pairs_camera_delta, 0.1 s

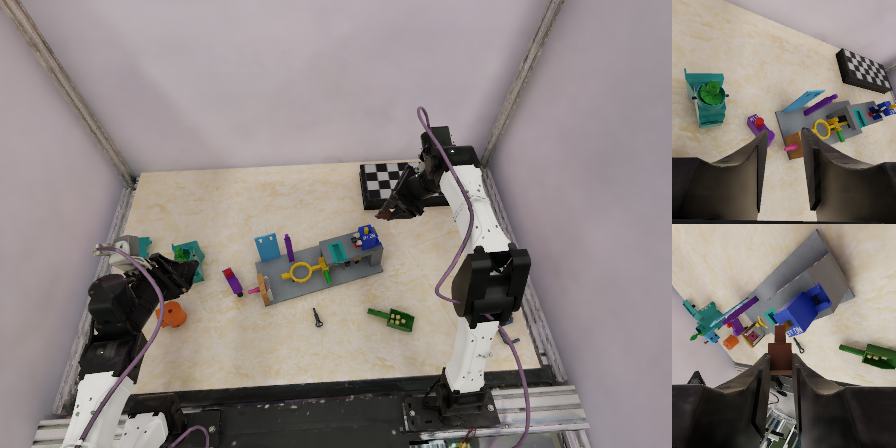R 124 -31 938, -45 25 86, 76 61 22, 22. L -326 89 843, 17 -64 75, 88 -25 -41, 36. Camera 983, 0 -56 -83

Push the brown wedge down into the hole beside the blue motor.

R: position x=+7 y=+8 z=+9 rotation rx=-11.2 ry=+6.5 rz=+9.0 grip=-22 | L: grip=+1
